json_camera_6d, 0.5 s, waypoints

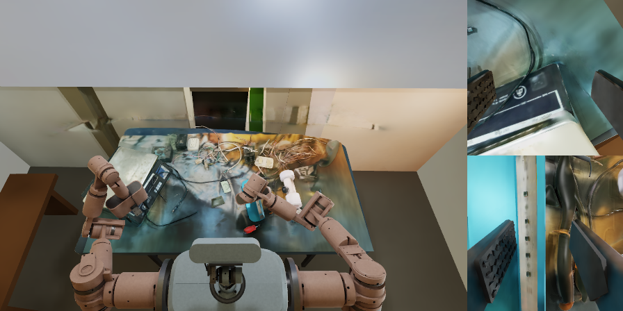R 121 188 1366, 22 10 97, 94 -30 -19, 44. L -426 254 1244, 1 56 83, -72 58 -38, 82. Camera 1312, -2 -55 -83
{"right": {"position": [0.121, 0.188, 1.366], "rotation": [-0.271, -0.950, 0.157, 0.936, -0.298, -0.186], "gripper": 0.044}, "left": {"position": [-0.426, 0.254, 1.244], "rotation": [0.697, 0.592, -0.405, -0.717, 0.582, -0.384], "gripper": 0.082}}

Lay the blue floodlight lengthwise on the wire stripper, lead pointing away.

{"right": {"position": [0.118, 0.187, 1.347], "rotation": [-0.270, -0.950, 0.159, 0.936, -0.298, -0.190], "gripper": 0.082}, "left": {"position": [-0.426, 0.254, 1.244], "rotation": [0.697, 0.592, -0.405, -0.717, 0.581, -0.385], "gripper": 0.082}}
